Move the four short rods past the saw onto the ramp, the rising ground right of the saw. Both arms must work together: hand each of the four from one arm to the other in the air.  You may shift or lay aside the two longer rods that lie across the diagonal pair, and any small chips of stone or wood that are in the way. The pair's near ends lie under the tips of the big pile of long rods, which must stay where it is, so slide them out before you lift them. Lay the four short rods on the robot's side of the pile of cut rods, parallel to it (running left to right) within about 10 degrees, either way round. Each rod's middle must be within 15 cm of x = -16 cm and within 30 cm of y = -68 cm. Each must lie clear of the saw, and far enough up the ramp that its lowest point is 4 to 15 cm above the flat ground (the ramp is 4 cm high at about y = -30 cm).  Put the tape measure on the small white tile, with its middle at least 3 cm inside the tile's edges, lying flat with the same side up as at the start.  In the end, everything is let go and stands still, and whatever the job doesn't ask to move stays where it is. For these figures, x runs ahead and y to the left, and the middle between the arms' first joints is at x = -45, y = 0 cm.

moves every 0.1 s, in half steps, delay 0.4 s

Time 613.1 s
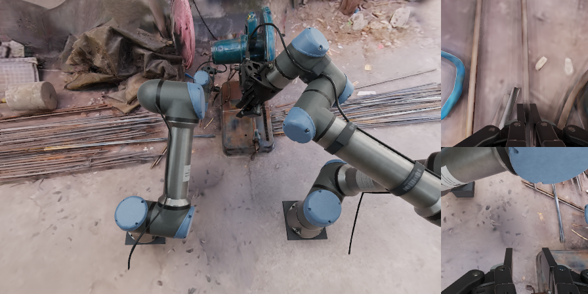C563 R514671368450587499497500600031 L484795494510586550598500481007

L449430403500508500493
L445432400500508500493
L447432400500508500493
L447432400500510500493
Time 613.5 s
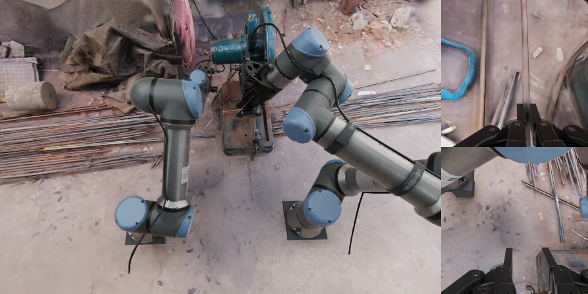C563 R514671368450587499497500600031 L480785484511586549598500479007

L447432402500510500493
L447432400500510500493
L447432400498508500493
L447432400498508500493
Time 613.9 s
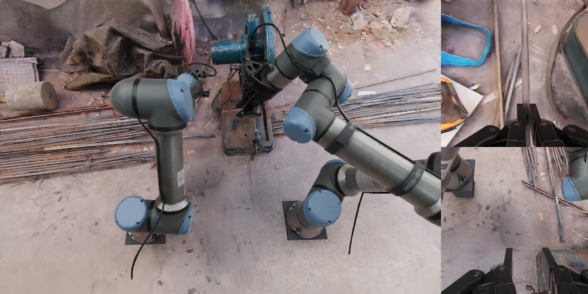C563 R514671368450587499497500600031 L471772466513586549596500473007

L447432400498508500493
L450434397500512500493
L454434397500514500493
L460432395500520498493
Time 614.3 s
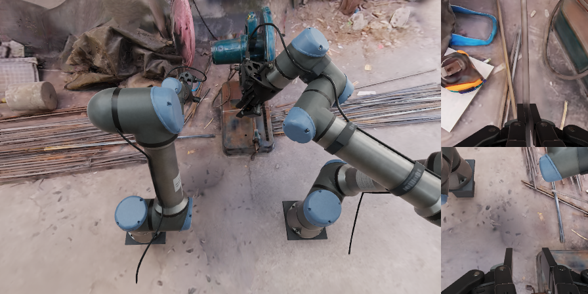C563 R514671368450587499497500600031 L460758445517587547594500467007

L464430392500522498493
L472430390500530500493
L478432389500532500493
L488434391500538500493
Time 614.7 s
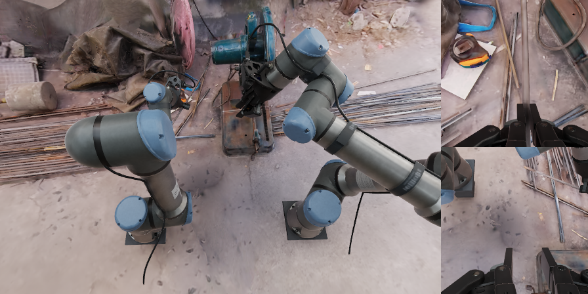C563 R514671368450587499497500600031 L453747429520587546592500460007

L494436392500542500493
L507436397500544500493
L515434403500544500493
L534432413500544500493
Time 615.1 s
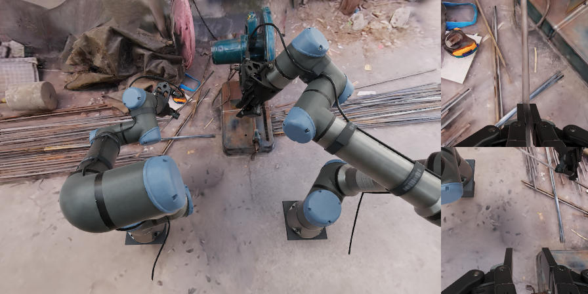C563 R514671368450587499497500600031 L448734409528587541583500443007

L546430420500546500493
L567428431500546500493
L584426436500546500493
L599428449500542500493
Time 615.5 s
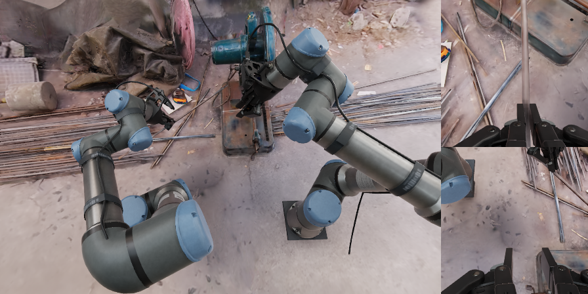C563 R514671368450587499497500600031 L450722390538587532564500423007

L605428456500540498493
L610432464498538498493
L612432466498538500493
L608432470498536500493
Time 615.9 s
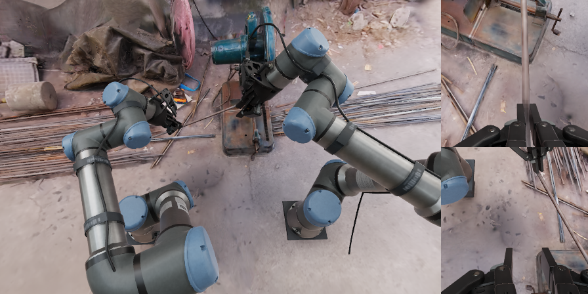C563 R514671368450587499497500600031 L462709377546587520540500408007

L604432472500532500493
L587428482500522500493
L575424488500514500493
L558422496
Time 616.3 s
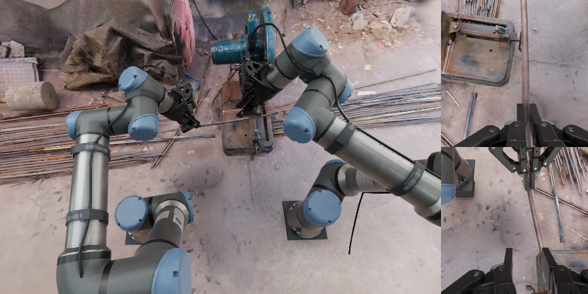C563 R514671368450587499497500600031 L483694370549587507514500401007

L554424498
L544434499
L538442501
L522468500
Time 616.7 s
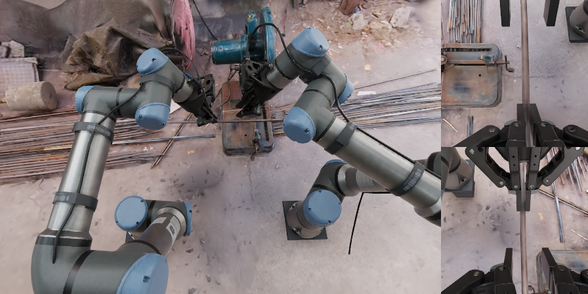C563 R514671368450587499497500600031 L496682368550587502504501400007

L512486499
L502502498
hold
hold
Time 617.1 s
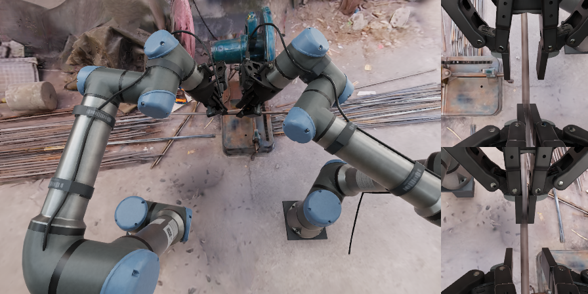C563 R514671368450587499497500600031 L504671368550587502503500400007

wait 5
R500500498500500500482
R500500496500500500482
R500500494500500500483
hold
R502500498500500500486
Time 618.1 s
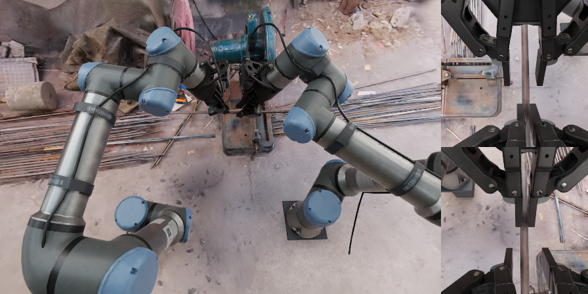C563 R514671368450587499497500600031 L504670368550587501503500400007

R502500500500500500486
R502500500500500500487
R500500500500500500492
R500500500500500500492
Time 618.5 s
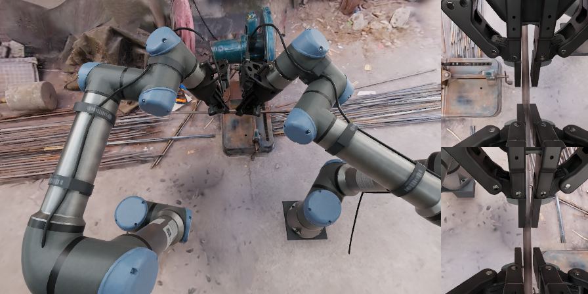C563 R514671367450587498497500600013 L504670368550587501503500400007

R500500500500500500492
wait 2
L500500500500500500514
L500500500500500500508
L500500500500500500508
L500498500
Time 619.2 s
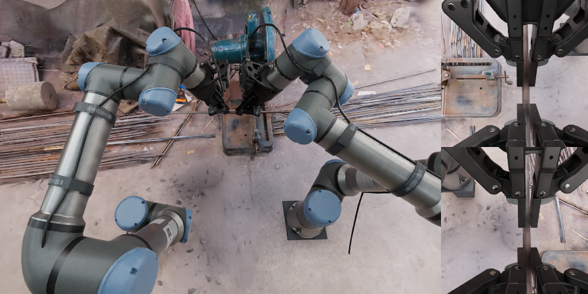C563 R514671367450587499497500600008 L504670368550587501503500400007

L492488501
L486478499
L478470500
L476468500
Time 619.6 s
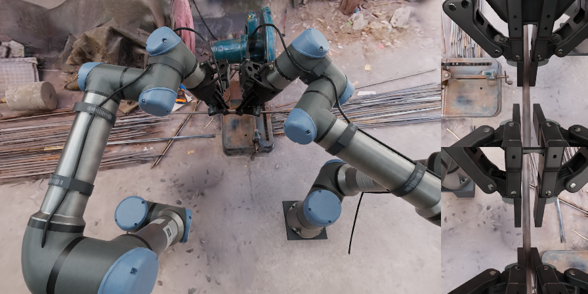C563 R514671367450587498497500600008 L504670368550587501503500400015

L482478501
L490490501
hold
hold
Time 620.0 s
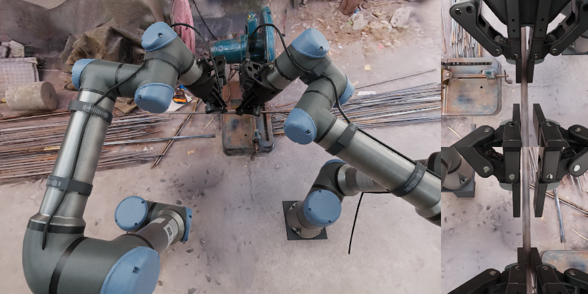C563 R514671367450587498497500600008 L502666368550587501503500400015

R506500506
R522506522500500498492
R545514545502500494492
R569522565501498492492
R594528577501498492492
R615530586499498492492
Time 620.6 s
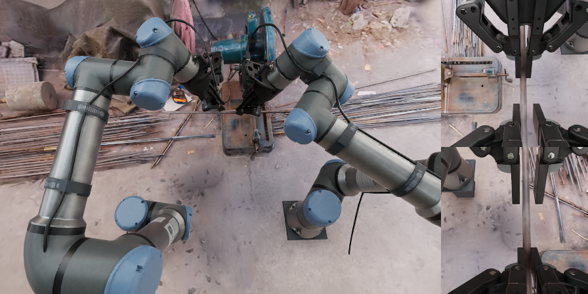C563 R514671368450587499497500600008 L501664368550587501503500400015

R635532584500500494492
R650532579498498496492
R661534568
R665530556498498502492
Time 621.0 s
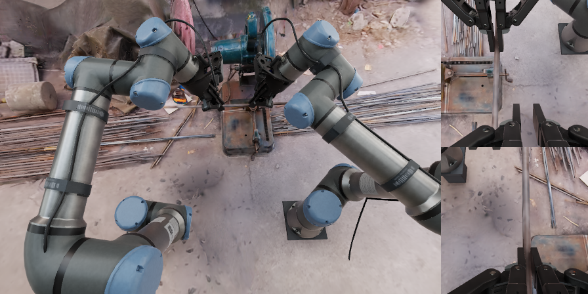C563 R528675379454589499496499600008 L500664368550587501503500400015

R661528540498500504492
R652524527499502508492
R636520516499502508492
R615514506501502508492
